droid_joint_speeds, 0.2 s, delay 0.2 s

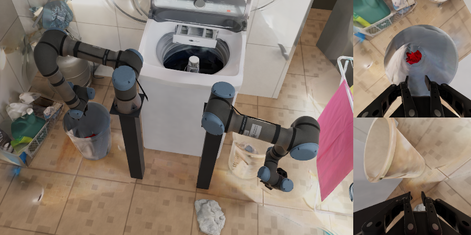R joints -190 -181 -99 -14 116 -61, -74 -594 366, 50 28 -82, -55 -63 -55, 35. L joints -1 -169 -116 11 89 38, 142 649 452, 2 -6 -100, 77 -63 5, 50. Camera -1080 -152 2264, 59 7 -80, 15 -99 3

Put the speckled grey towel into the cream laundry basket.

[-0.40, -0.47, 0.40, 0.31, -0.22, -0.37, 0.60, 0.00, 0.00, 0.00, 0.00, 0.00, 0.00, 0.43]
